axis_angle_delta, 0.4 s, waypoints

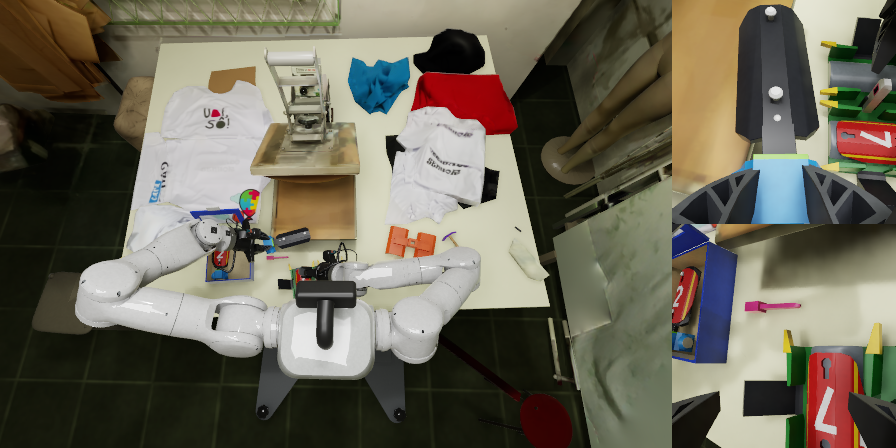R 201 88 136, 22 65 -73, 15 -76 -63, 71. L 291 230 202, 15 -59 -80, -97 -25 0, 30. Camera -15 -31 1343, 32 2 -95, 2 -100 -1

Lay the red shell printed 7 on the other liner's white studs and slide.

right position: -1.4 2.3 -2.3; rotation: -0.99 0.09 0.05 27.8; gripper: 7.2
left position: 0.0 0.0 0.0; gripper: 0.0
